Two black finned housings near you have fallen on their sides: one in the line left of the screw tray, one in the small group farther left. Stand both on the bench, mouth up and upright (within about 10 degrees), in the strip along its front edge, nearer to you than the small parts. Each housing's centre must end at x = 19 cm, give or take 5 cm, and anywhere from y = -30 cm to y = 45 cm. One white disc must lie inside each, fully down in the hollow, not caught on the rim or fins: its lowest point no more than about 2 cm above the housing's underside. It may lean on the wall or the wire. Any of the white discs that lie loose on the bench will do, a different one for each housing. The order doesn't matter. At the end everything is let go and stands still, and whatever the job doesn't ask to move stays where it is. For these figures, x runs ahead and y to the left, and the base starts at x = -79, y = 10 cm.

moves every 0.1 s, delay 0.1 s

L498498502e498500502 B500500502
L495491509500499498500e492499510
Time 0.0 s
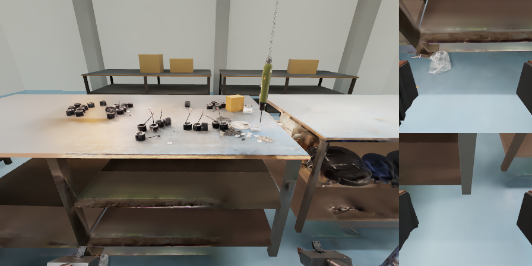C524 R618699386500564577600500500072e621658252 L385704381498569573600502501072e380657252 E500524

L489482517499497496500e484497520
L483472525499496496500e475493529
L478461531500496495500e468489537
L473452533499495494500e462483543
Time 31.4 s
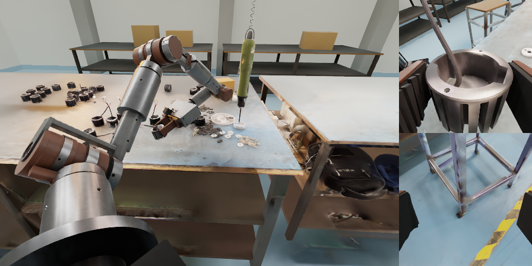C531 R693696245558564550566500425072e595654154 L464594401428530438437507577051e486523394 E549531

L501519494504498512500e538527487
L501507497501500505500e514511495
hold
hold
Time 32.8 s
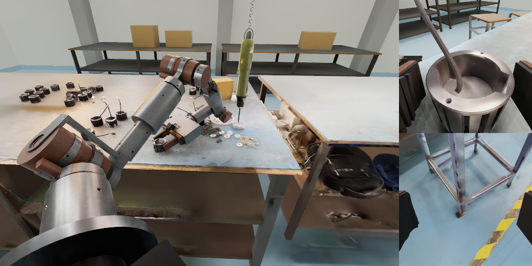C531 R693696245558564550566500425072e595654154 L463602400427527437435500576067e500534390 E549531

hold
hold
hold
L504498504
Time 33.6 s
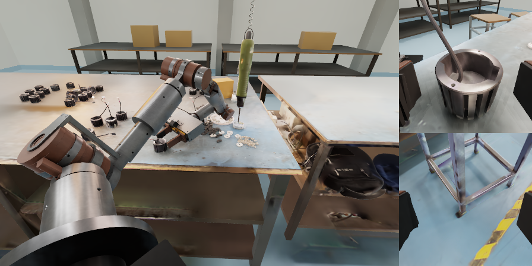C531 R693696245558564550566500425072e595654154 L467600404427527437435500576067e501537390 E549531

L508497507
L507497506
L506497506
L506498505
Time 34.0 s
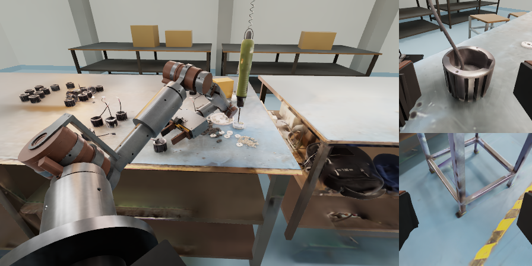C531 R693696245558564550566500425072e595654154 L470598406427527437435500576067e501540391 E549531

L505499504
L502494502
L500488501
L500486500
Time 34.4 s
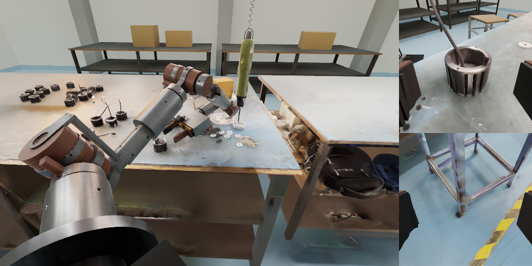C531 R693696245558564550566500425072e595654154 L471595407427527437435500576067e501539391 E549531

L500486500
L500488500
L500494500
hold
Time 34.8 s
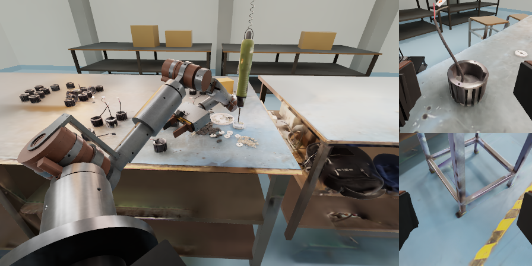C531 R693696245558564550566500425072e595654154 L471592407427527437435500576067e501537390 E549531

hold
hold
L500500500499501500500e500500500
L500499501498501498500e499499500
L500499502497502497500e498498501
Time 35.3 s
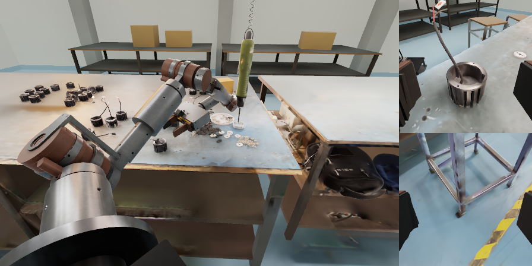C531 R693696245558564550566500425072e595654154 L471591408427527438436501576067e500536390 E549531

L500499502495504495500e497498501
L501499502493505493500e497497501
L501498503491506492500e495497502
L501497504490507491500e494497503
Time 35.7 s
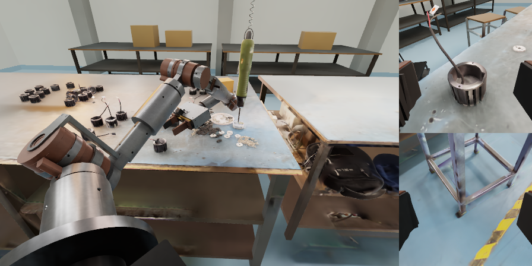C531 R693696245558564550566500425072e595654154 L471590409425528440443518580067e499535391 E549531

L501497504488508490500e493496503
L502497505487509489500e493496504
L502497506486510488500e492495504
L502496507485510486500e491494504
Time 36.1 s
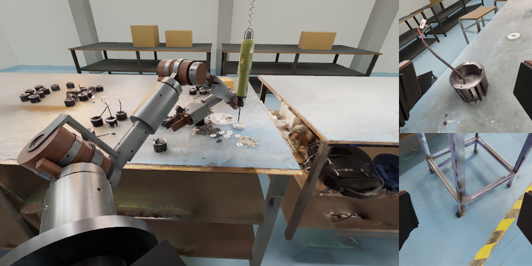C531 R693696245558564550566500425072e595654154 L472589411422529445457539581067e496533392 E549531

L502496508484511486500e490493504
L502496508484513485500e489493504
L503495508483513484500e488492504
L503494509482514484500e488493504
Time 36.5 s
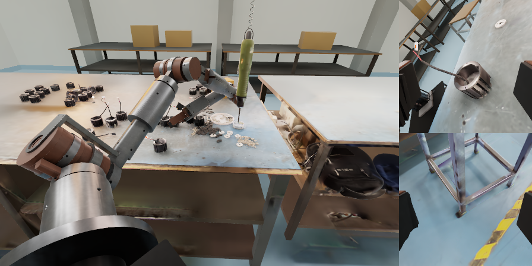C531 R693696245558564550566500425072e595654154 L473587414420534451483566573067e492530394 E549531

L503495510482515485500e488494505
L504494511482516484500e487494505
L504494512482516483500e486493505
L504492512482517484500e485493505
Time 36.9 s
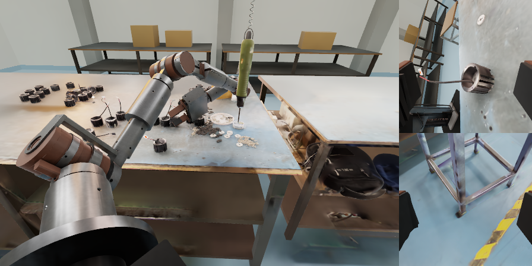C531 R693696245558564550566500425072e595654154 L474584419418541459516584552067e486528396 E549531

L504492512482518484500e484494505
L505492513483518484500e484494505
L505491513483518485500e484495505
L504491513483519485500e484495505
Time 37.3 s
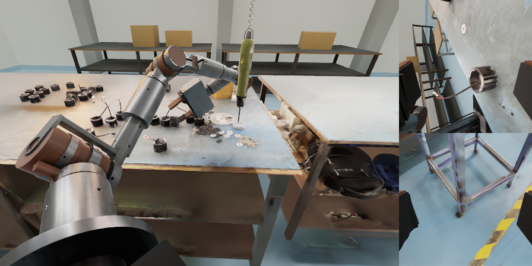C531 R693696245558564550566500425072e595654154 L476581424419550469546586519067e480525398 E549531

L504490513484520485500e483494504
L504489513485520486500e483495504
L504489513486520487500e484497504
L504488513487520487500e484497504
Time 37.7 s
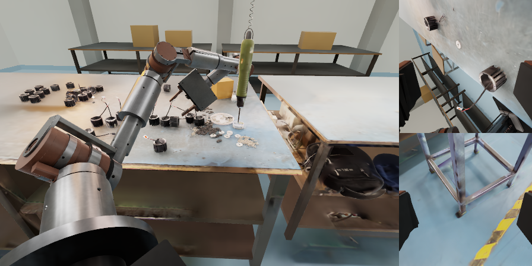C531 R693696245558564550566500425072e595654154 L478576430423561480564575483067e473523400 E549531

L504488513487519488500e484498504
L503488513488519489500e485499504
L502488512490519489500e484498504
L501487511491518490500e484498503
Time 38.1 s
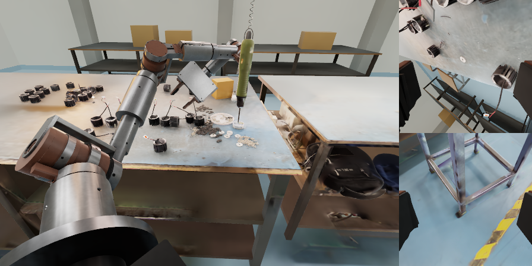C531 R693696245558564550566500425072e595654154 L479571435430571489566558451067e467522401 E549531

L501487511491518491500e486499503
L501488511492517491500e487500503
L500488510494516492500e487500503
L499488509495514493500e488500502
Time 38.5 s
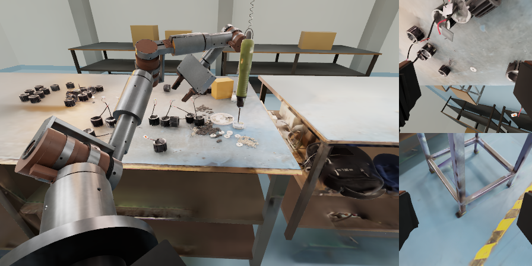C531 R693696245558564550566500425072e595654154 L479565441439579498555541427067e460522402 E549531

L499489508495513494500e490500502
L499491507496513495500e491501502
L499491507496511496500e492501502
L499492506497509496500e494501501
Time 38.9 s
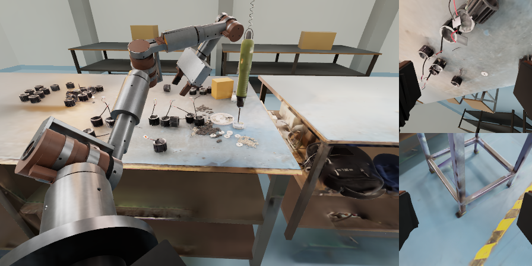C531 R693696245558564550566500425072e595654154 L478561443444583503545533417067e457522403 E549531

L499494505498508497500e493500501
L499495504498506497500e494500501
L499496502499504498500e496501501
L499498501e497501501
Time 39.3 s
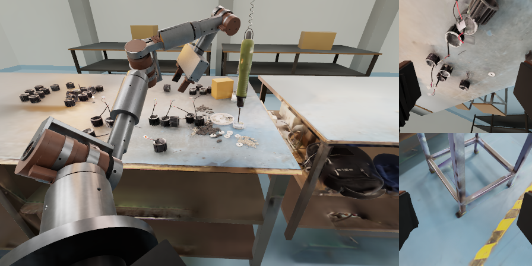C531 R693696245558564550566500425072e595654154 L478559445448585506538529412067e455522403 E549531

Le499500500
hold
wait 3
L501506501499504499500e497504502
L504521501496511498500e490516508
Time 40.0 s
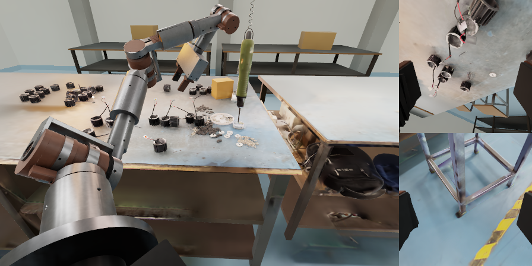C531 R693696245558564550566500425072e595654154 L478561445449586507534528410067e452526405 E549531

L505538501493519497500e481530515
L504548500492525495500e471541517
L501548497494528492500e463546516
L497541494497527491500e458545512
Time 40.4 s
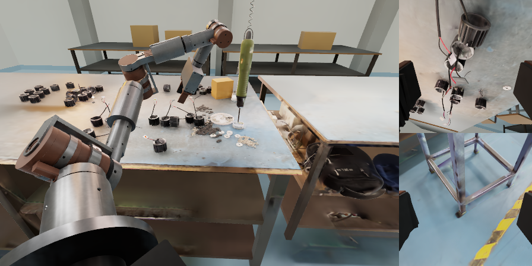C531 R693696245558564550566500425072e595654154 L480577445459590515504518402067e443537409 E549531

L494530493499523491500e460539506
L493519494501517492500e467530502
L494511496501510495500e478518500
L497504498500503498500e492507500
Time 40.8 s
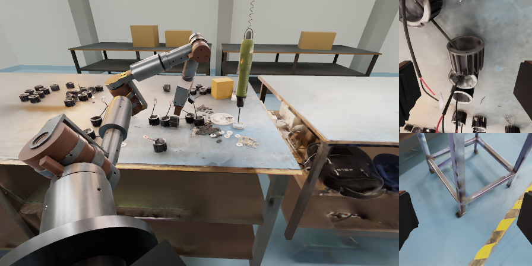C531 R693696245558564550566500425072e595654155 L477586443474594524480519404067e430550412 E549531

hold
hold
hold
hold
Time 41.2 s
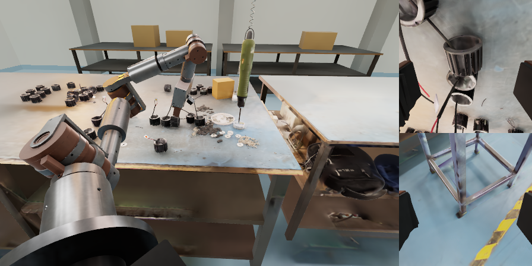C531 R693696245558564550566500425072e595654154 L478587443475594524481519404066e429551412 E549531

L501506503500498501495
L503511505499495502495
L502509503499496502500
L500510502
L497512503
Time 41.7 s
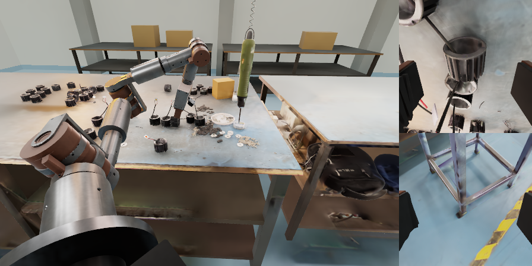C531 R693696245558564550566500425072e595654154 L478591444472593522484518403063e429552412 E549531

L495513503
L495513503
L496512503
L496512503
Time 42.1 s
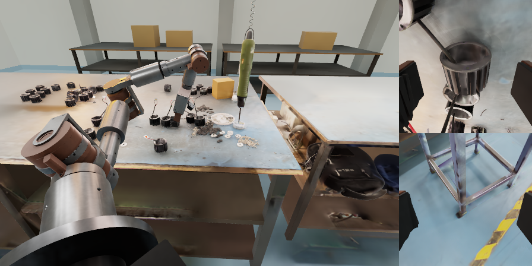C531 R693696245558564550566500425072e595654154 L477595445472593522485518403063e427553412 E549531

L496513503e493500499
L496513503e493500499
L496512503
L496511502
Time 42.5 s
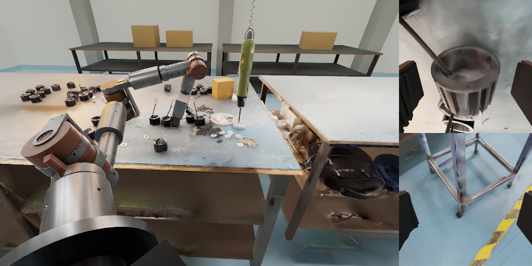C531 R693696245558564550566500425072e595654154 L475601447472593522484518403063e425554411 E549531

L497508501
L498506501
L499503501500500500495
L499501500500500500495
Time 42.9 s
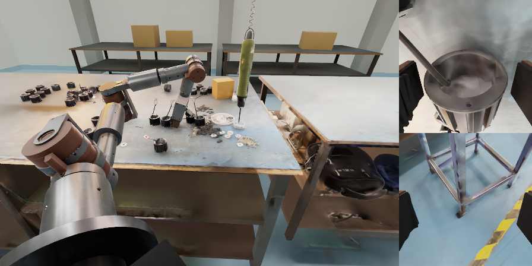C531 R693696245558564550566500425072e595654154 L474603447472593522485518403061e424555411 E549531

L500500500500500500490
L500500500500500500490
L500500500500500500490
L500500500500500500490
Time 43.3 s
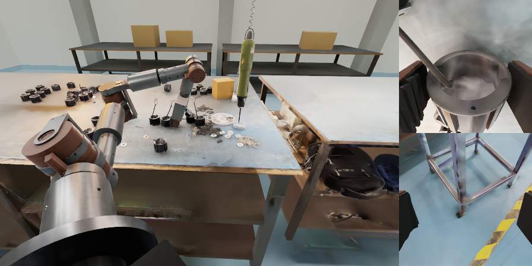C531 R693696245558564550566500425072e595654154 L474603447472593522485518403051e424555411 E549531

L500500500500500500490
L500500500500500500495
L500500500500500500495
L502495498500500500495
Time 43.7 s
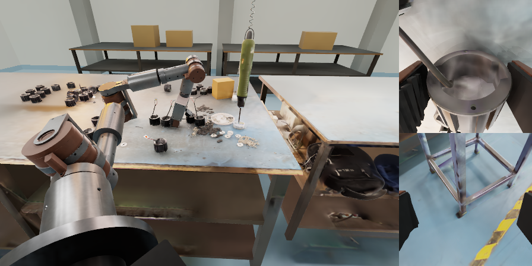C531 R693696245558564550566500425072e595654154 L474603447472593522485518403051e424555411 E549531

L504489497500500500505
L506487496
L506487496
L506487496
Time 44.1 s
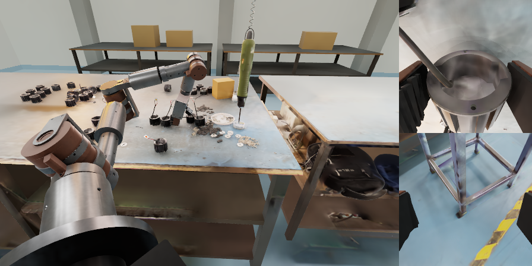C531 R693696245558564550566500425072e595654154 L476598446471593522485518403051e426553412 E549531

L506488496
L505489497
L502494499
L501499500
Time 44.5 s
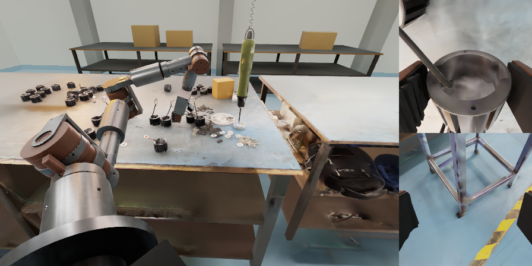C531 R693696245558564550566500425072e595654154 L477595445471593522485518403051e428552412 E549531

hold
hold
L501499495499502497500e495502499
L503494485499508491500e482509498
L504488473500514484500e468516495
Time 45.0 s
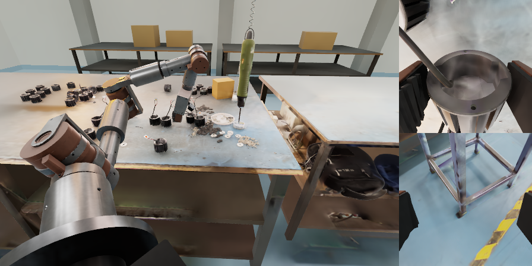C531 R693696244558564550566500425072e595654154 L479593442478595523480519404051e424554411 E549531

L500482466502516480500e459520491
L494476465505516481500e458520489
L491478470507513484500e464517488
L492486480506508490500e476511491
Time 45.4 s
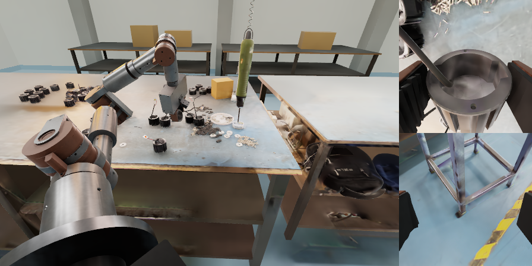C531 R693696245558564550566500425072e595654155 L477584427512594531466533412051e410560407 E549531

L496494492502503497500e490504496
L499499499
hold
hold
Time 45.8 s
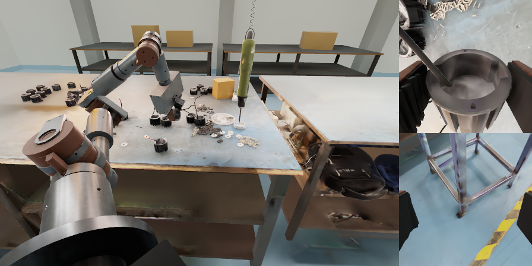C531 R693696245558564550566500425072e595654154 L477583426514594531464534413051e406562406 E549531

hold
L495500501499499499500e494502498
L482502503494495496500e481507491
L464503504488490492500e465513482
L447501504484486487500e452518472
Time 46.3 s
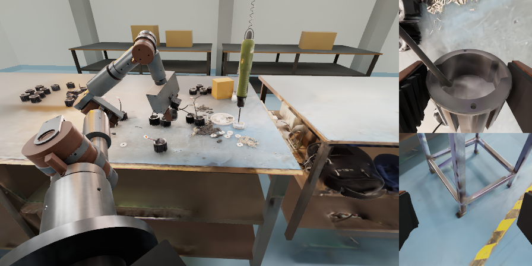C531 R693696244558564550566500424072e595654154 L470584426517596524472528408051e397565401 E549531

L436495502482484482500e443519462
L427490498483483480500e439515452
L423483494486482478500e441511444
L424475489490482476500e447508439
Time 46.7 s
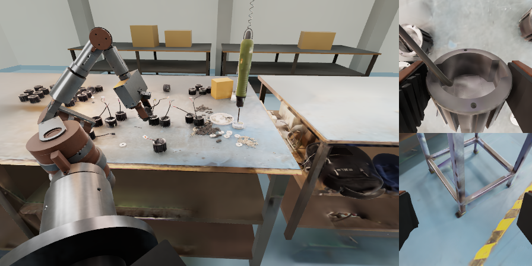C531 R693696245558564550566500425072e595654155 L440580425541591508501508400051e376570383 E549531

L428470485494484477500e456504440
L438469483498486481500e466501446
L452473484501489486500e476499457
L471482489501494491500e487499473
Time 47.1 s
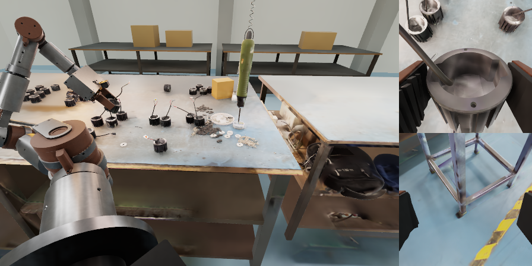C531 R693696246558564550566500425072e595654155 L414568419563576515522500402051e361572364 E549531

L489493496500497497500e495499490
L498499500
hold
hold
